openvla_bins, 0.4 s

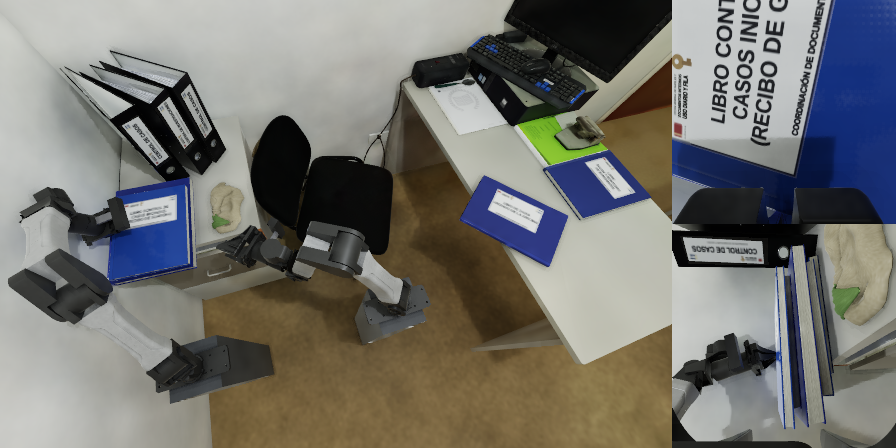R -336 83 872, -90 -34 26, 8 45 89, 59. L -728 36 917, 3 15 99, 38 91 -14, 0. Camera 906, 0 -42 -91

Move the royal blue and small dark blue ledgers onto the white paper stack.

128 128 128 128 128 128 202 131 128 128 130 132 127 0
